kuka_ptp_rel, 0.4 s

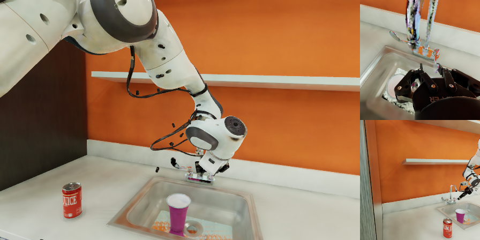R joints -25 39 -5 -103 76 145 62, 662 -294 204, 61 26 -75, 39 -92 0, 51. Camera -83 -360 548, 95 26 -15, 27 -96 5

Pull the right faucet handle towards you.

PTP_REL {A1 -0.15, A2 -0.01, A3 0.16, A4 0.08, A5 -0.22, A6 0.04, A7 0.17}
GRIP(50.4)
